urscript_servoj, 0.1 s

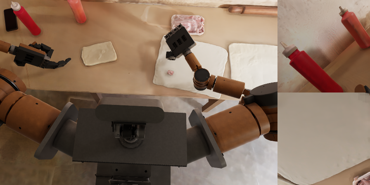R joints 117 -78 35 76 -64 -44 -112, 520 -224 31, 19 -29 -94, -97 7 -22, 46, tips -95 -75 148, -100 -120 152, -77 -139 150, -38 -90 42, -19 -109 35. L joints -69 -53 -155 93 -109 -126 -16, 432 519 115, 93 1 -36, 1 -100 0, 151, tips -94 46 167, -184 208 115, -159 231 111, -37 91 43, -19 109 35. Camera -147 -21 1189, 30 1 -95, 5 -100 1
servoj([2.0475, -1.3609, 0.6118, 1.3230, -1.1137, -0.7595, -1.9535]) # right
rq_move(178) # right
set_thumb([-0.095, -0.075, 0.148]) # right
set_index([-0.100, -0.120, 0.152]) # right
set_middle([-0.077, -0.139, 0.150]) # right
set_ring([-0.038, -0.090, 0.042]) # right
set_little([-0.019, -0.109, 0.035]) # right
servoj([-1.2106, -0.9306, -2.6972, 1.6266, -1.9031, -2.1984, -0.2744]) # left
rq_move(0) # left
set_thumb([-0.094, 0.046, 0.167]) # left
set_index([-0.184, 0.208, 0.115]) # left
set_middle([-0.159, 0.231, 0.111]) # left
set_ring([-0.037, 0.091, 0.043]) # left
set_little([-0.019, 0.109, 0.035]) # left

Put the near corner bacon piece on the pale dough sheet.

servoj([2.0493, -1.3582, 0.6180, 1.3462, -1.0878, -0.7633, -1.9874]) # right
rq_move(179) # right
set_middle([-0.077, -0.140, 0.150]) # right
set_ring([-0.038, -0.091, 0.042]) # right
